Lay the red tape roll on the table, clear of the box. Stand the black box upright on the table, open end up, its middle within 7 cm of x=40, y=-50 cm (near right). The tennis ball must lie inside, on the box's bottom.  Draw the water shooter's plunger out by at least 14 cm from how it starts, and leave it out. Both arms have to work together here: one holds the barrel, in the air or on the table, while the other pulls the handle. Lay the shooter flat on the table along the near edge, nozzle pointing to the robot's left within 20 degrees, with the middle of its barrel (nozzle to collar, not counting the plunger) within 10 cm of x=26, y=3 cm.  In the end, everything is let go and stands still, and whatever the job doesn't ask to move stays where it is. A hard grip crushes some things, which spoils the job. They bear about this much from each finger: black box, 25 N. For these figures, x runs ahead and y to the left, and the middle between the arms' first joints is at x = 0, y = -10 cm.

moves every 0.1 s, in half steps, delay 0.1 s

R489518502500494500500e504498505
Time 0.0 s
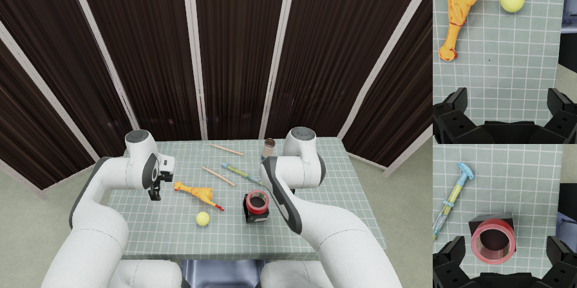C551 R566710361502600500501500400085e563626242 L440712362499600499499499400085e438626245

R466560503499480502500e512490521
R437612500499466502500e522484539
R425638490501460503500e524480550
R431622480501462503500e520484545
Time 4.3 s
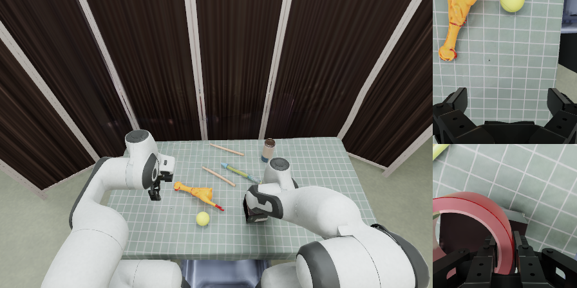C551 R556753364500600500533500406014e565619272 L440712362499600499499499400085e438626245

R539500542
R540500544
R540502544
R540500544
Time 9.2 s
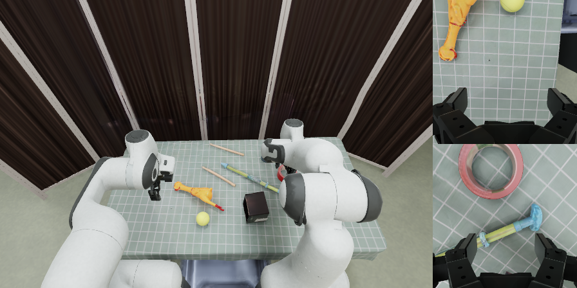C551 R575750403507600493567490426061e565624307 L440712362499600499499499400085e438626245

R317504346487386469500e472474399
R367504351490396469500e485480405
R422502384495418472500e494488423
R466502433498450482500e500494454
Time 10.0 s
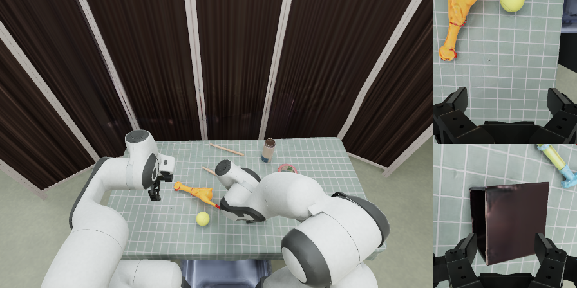C551 R537751368537593505592462510061e559619284 L440712362499600499499499400085e438626245

hold
hold
hold
R506522502
R512542503500498500500
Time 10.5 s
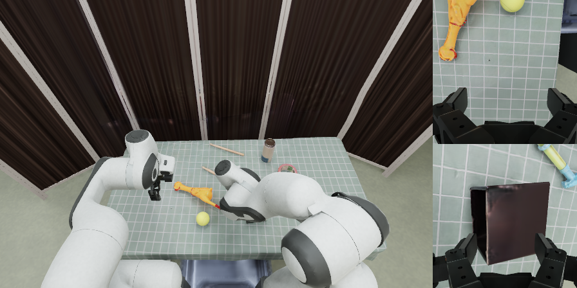C551 R536752367537593504592462511061e559619285 L440712362499600499499499400085e438626245

R515554506
R515548506
R515528506
R517518504
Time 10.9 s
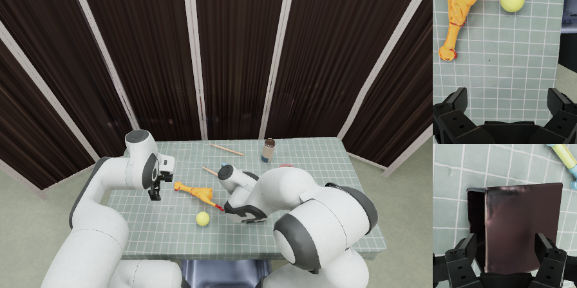C551 R539761368537593504592462511061e557620291 L440712362499600499499499400085e438626245

R522500503
R527486504
R535476505
R543474505
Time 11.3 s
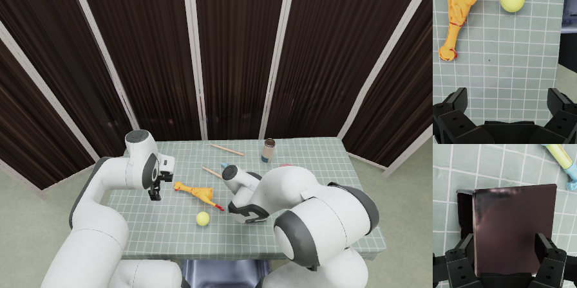C551 R544761369537593505592462511061e558620291 L440712362499600499499499400085e438626245

R548484504499498502492
R550490505499498502492
R556498507501498503487
R558504508501498503492
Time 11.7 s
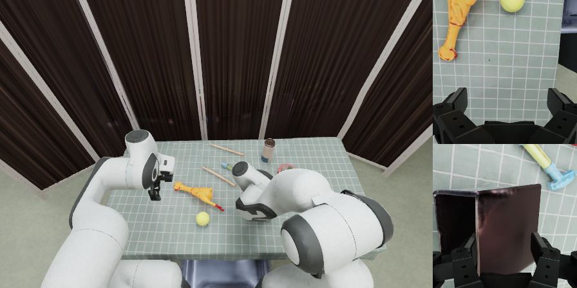C551 R554758370537593504592463512052e561619287 L440712362499600499499499400085e438626245

R559512506499500516487
R553518507496500527493
R552520506495498535490
R547522506497498537495
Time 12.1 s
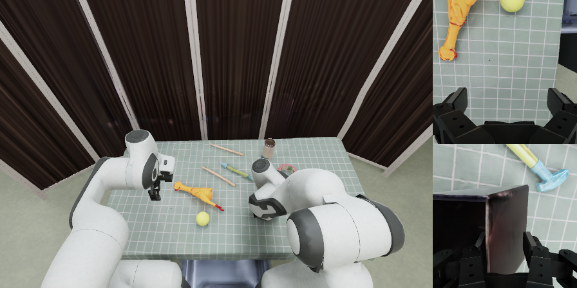C551 R566761371525597503596475512038e564619288 L440712362499600499499499400085e438626245

R543526508496500538494
R543528508496498538500
R524518507497498525500
R507516507501498513492
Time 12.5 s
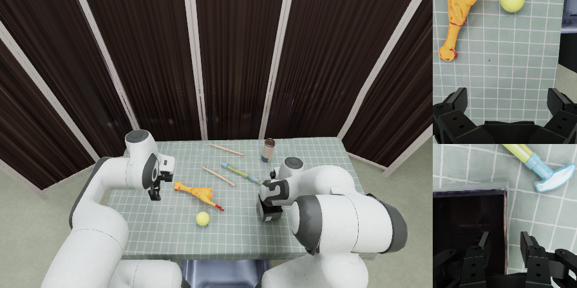C551 R575766372500600499599500512032e567620293 L440712362499600499499499400085e438626245

R497520501500498507492
R502520501498500513479
R508510503498500518484
R499496504499500523488
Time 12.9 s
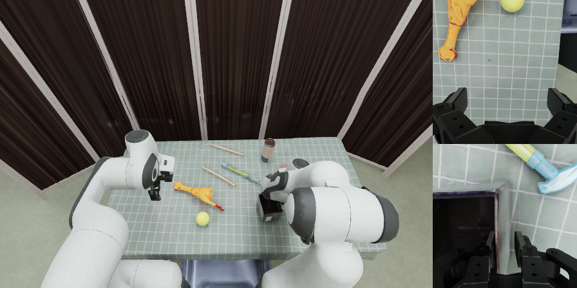C551 R576769372492600498599509512016e567621298 L440712362499600499499499400085e438626245

R496496502497500525500
R493496500499498516500
R489496502501498506500
R484474499502500494500
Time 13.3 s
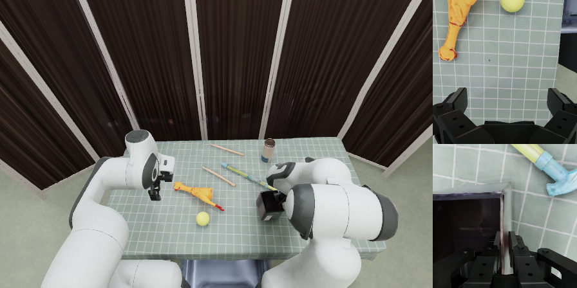C551 R575769373479598497597522512008e567621298 L440712362499600499499499400085e438626245

R485454497502500487500
R491460499502500489500
R498484496
R505508496
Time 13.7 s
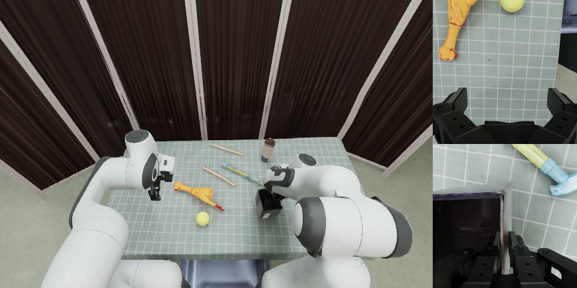C551 R572762373484599498598516512008e568619290 L440712362499600499499499400085e438626245

R502504501
hold
hold
hold
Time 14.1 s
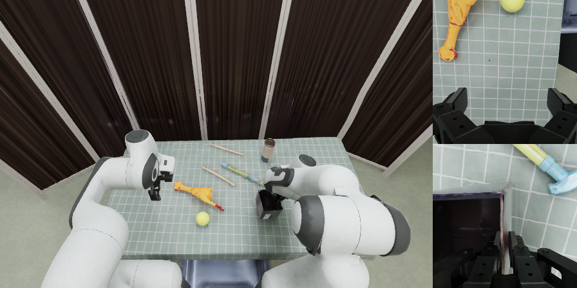C551 R573763372484599498598516512008e568620291 L440712362499600499499499400085e438626245

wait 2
R520488499
R539476500499500497500
R563458500
R573450499499500494500
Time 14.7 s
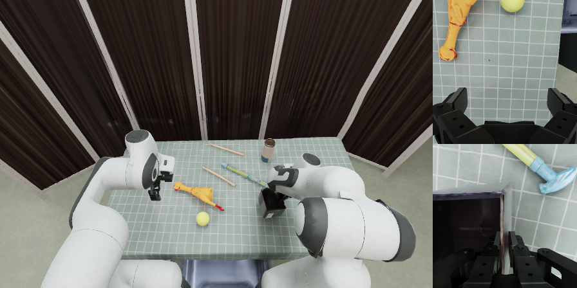C551 R578760373485599499598515512008e569619288 L440712362499600499499499400085e438626245

R566460499
R557474498499500494500
R549486500
R555486501
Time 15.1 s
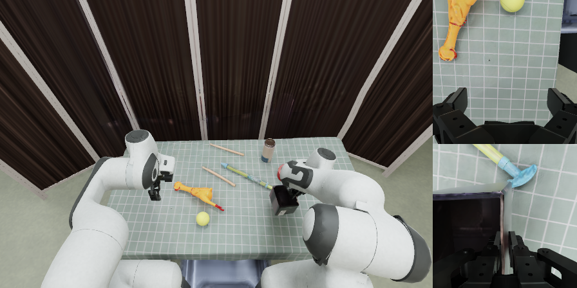C551 R590752373488599499598513512008e572619283 L440712362499600499499499400085e438626245

R559488499499498497500
R560494500
R556500500498500496500
R558502501498500496500
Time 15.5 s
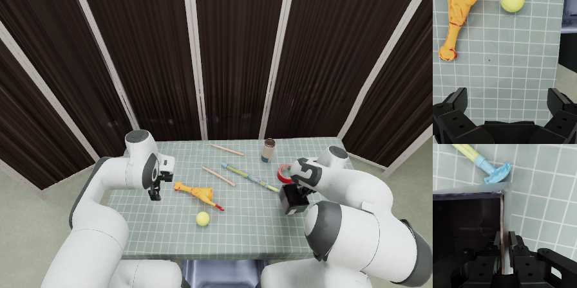C551 R602750372489599499599511513008e573619283 L440712362499600499499499400085e438626245

R559506502
R558510501501500496500
R555520501
R549528502501500496500
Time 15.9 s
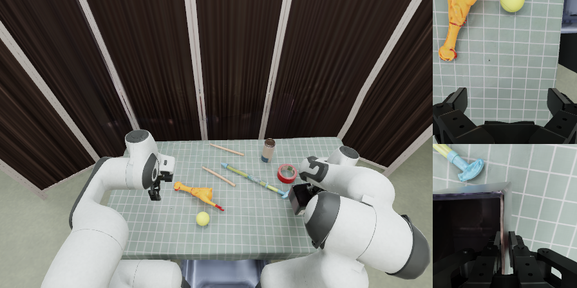C551 R613751372491600499599509513008e574620288 L440712362499600499499499400085e438626245

R541540504
R535546505498500496500
R527552504
R525552503501500496500
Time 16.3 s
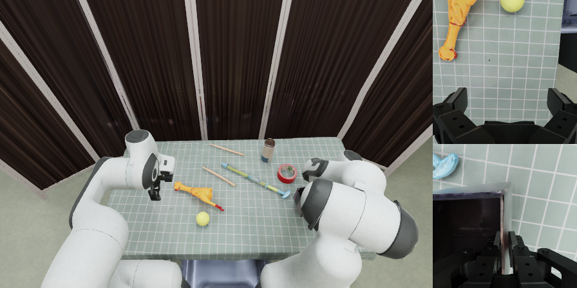C551 R621759372494600499599507513008e575622298 L440712362499600499499499400085e438626245

R515548503
R506542502
R501528503
R503516502
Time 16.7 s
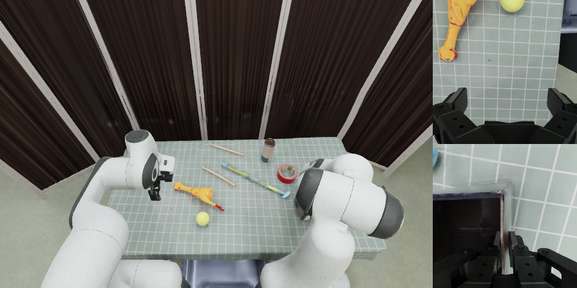C551 R623768372495600499599505513008e575625307 L440712362499600499499499400085e438626245

R503504502
hold
R502500501500500500540
R502500501500500500540
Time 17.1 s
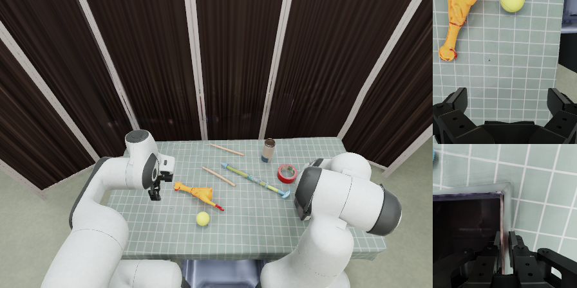C551 R623769373495600499599505513010e575625308 L440712362499600499499499400085e438626245

R500484500499500502540
R500468500499500502540
R500434500500500500540
R499416497500500500540
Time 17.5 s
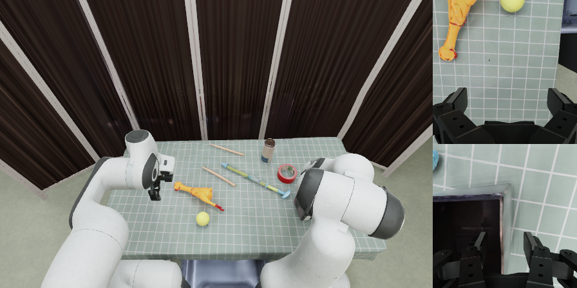C551 R624765373494600499599506513043e575624305 L440712362499600499499499400085e438626245

R496430495498500499537
R499454494498500499528
R501486498498500499519
R498496499500500500510
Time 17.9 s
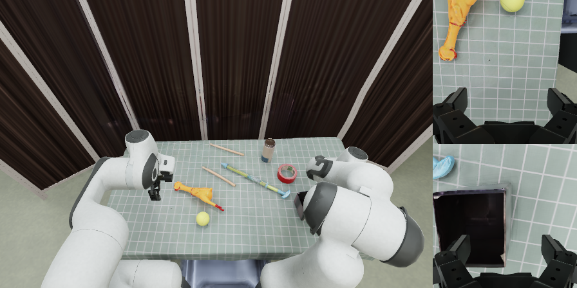C551 R624753373495600500599505513079e575621293 L440712362499600499499499400085e438626245

hold
hold
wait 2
R493500503e499500502
R478502514e497500505
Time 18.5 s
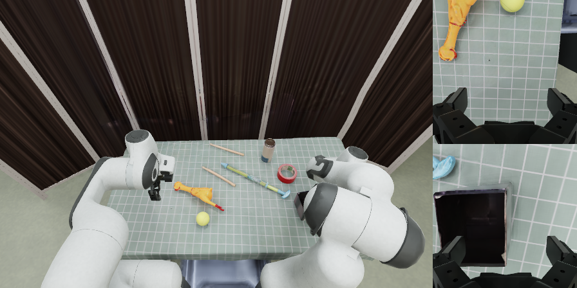C551 R623752373495600500599505513085e575621293 L440712362499600499499499400085e438626245

R450502531498502499500e490500510
R421504545e485502514
R395506554497500498500e480502518
R377508556498500496500e476502520
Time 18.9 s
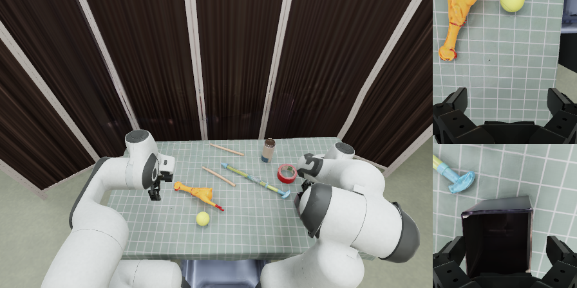C551 R611753380495600499599505513085e573621294 L440712362499600499499499400085e438626245

R356510554e473502522
R339510547499500494500e468502519
R322512533e464502517
R309512520e461504514
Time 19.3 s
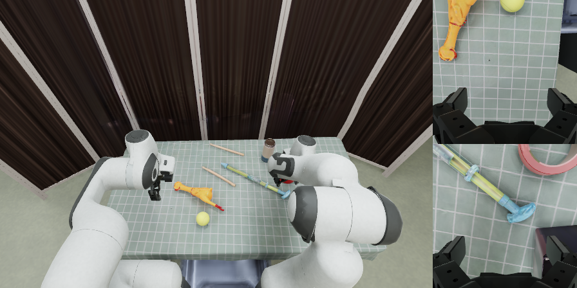C551 R579754390497600498599503513085e567621297 L440712362499600499499499400085e438626245

R304512504501502496500e459504511
R303512484e457504507
R304512465e457504502
R312512449e458504498
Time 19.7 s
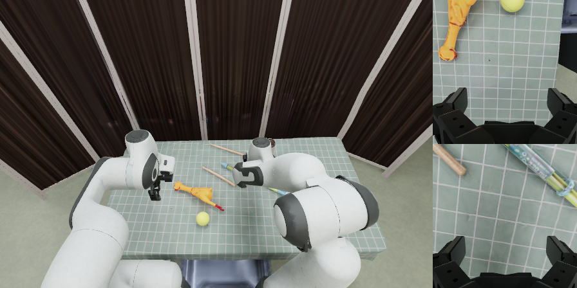C551 R537756388500600498599500513085e558621299 L440712362499600499499499400085e438626245

R326512436503502499500e460504494
R340512426e464504492
R358510417e468502490
R383510420e472502491
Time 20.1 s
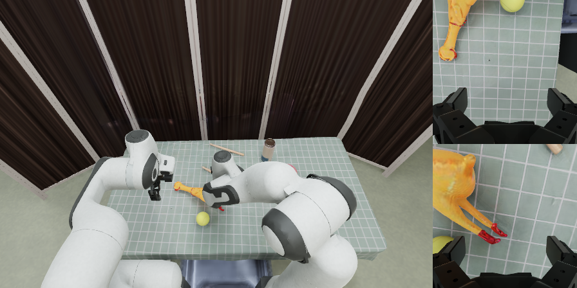C551 R501758374500600499599500513085e550622297 L440712362499600499499499400085e438626245

R403508426e477502491
R425508436e480502494
R447506454e486502495
R471504475e491502499
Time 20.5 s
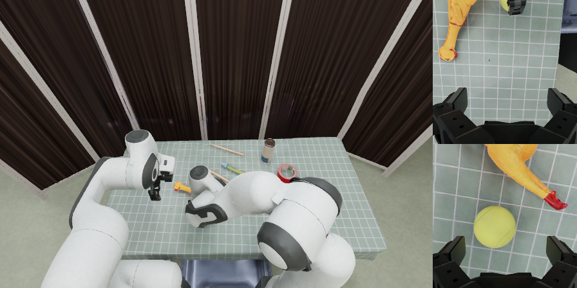C551 R482759358500600499599500513085e546622295 L440712362499600499499499400085e438626245

R490502493e496502502
hold
R501502503
hold
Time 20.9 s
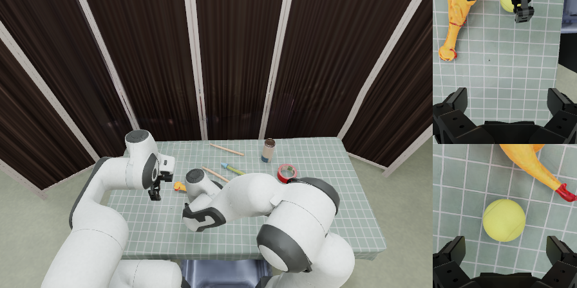C551 R480760356500600500599500512085e545622294 L440712362499600499499499400085e438626245

hold
hold
hold
hold
hold
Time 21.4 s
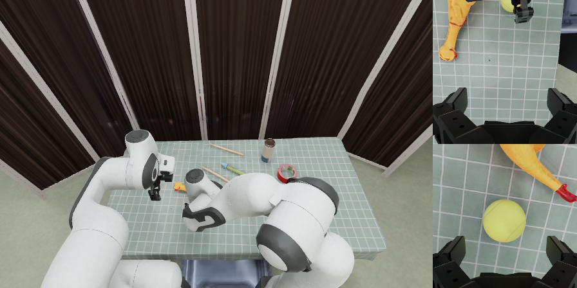C551 R479760356500600500599500512085e545623295 L440712362499600499499499400085e438626245

R499510502
R498522503
R498540503
R496550502
R497554501
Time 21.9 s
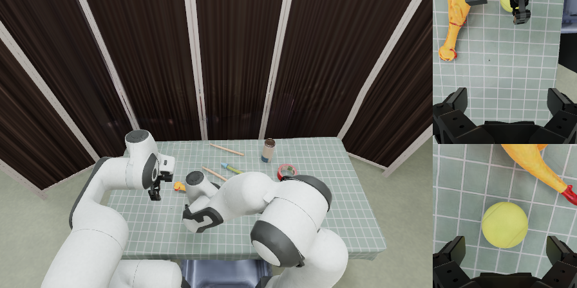C551 R479765357500600499599500512085e541624298 L440712362499600499499499400085e438626245

R499554502
R499548502
R499544502
R497528501500500500460
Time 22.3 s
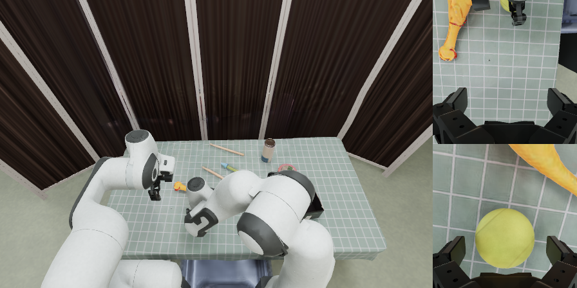C551 R479776357500600500599500512085e535628304 L440712362499600499499499400085e438626245

R500514500500500500460
R500500500500500500460
R500498500500500500460
R500496500500500500460
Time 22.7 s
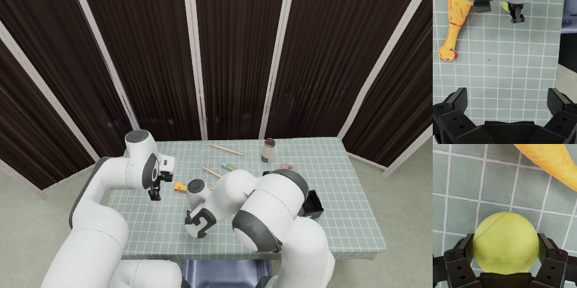C551 R479779357500600500599500512063e533630306 L440712362499600499499499400085e438626245

R500496500500500500460
R501474498500500500460
R501452498
R502412497
